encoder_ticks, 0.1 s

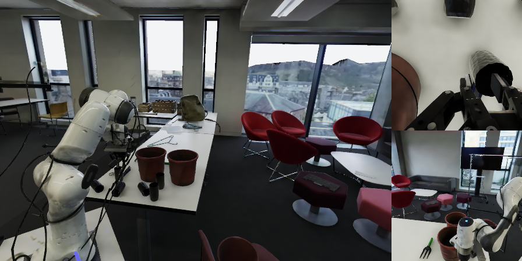R joints 19 35 43 -110 -30 133 20, 317 532 120, -1 0 -100, -85 53 1, 31. Camera 38 -740 735, 56 78 -28, 82 -57 3
2265,2441,2536,793,1702,3561,2280,31

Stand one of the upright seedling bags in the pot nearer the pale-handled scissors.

2288,2472,2508,801,1671,3585,2300,31
